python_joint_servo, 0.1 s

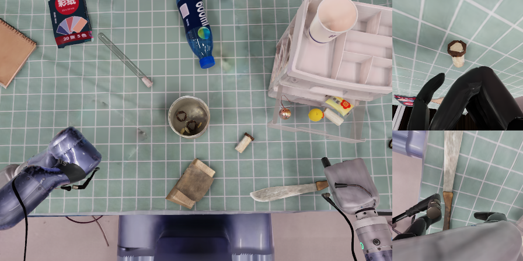R joints 26 -67 -12 -108 -62 70 -52, 319 -345 77, 4 -3 -100, 95 31 3, 54, tips 0 89 128, -12 133 147, -13 78 80, -33 85 79, -50 86 72. L joints -64 -99 -39 -48 -56 107 25, 317 418 55, 48 22 -85, -46 89 -3, 43, tips 15 91 123, 35 128 145, 29 86 80, 43 86 70, 61 88 61. Camera 347 -27 801, 11 2 -99, 3 -100 -2
right.servo_j([0.452, -1.161, -0.212, -1.884, -1.076, 1.230, -0.916])
right.gripper.move(0.054)
right.move_thumb(0.000, 0.089, 0.128)
right.move_index(-0.012, 0.133, 0.147)
right.move_middle(-0.013, 0.078, 0.080)
right.move_ring(-0.033, 0.085, 0.079)
right.move_little(-0.050, 0.086, 0.072)
left.servo_j([-1.112, -1.736, -0.683, -0.841, -0.983, 1.864, 0.432])
left.gripper.move(0.043)
left.move_thumb(0.015, 0.091, 0.123)
left.move_index(0.035, 0.128, 0.145)
left.move_middle(0.029, 0.086, 0.080)
left.move_ring(0.043, 0.086, 0.070)
left.move_little(0.061, 0.088, 0.061)

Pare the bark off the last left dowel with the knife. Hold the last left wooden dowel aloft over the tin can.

right.servo_j([0.404, -1.255, -0.201, -1.895, -0.992, 1.278, -0.980])
right.gripper.move(0.052)
right.move_thumb(0.000, 0.090, 0.127)
left.gripper.move(0.050)
left.move_index(0.035, 0.127, 0.144)
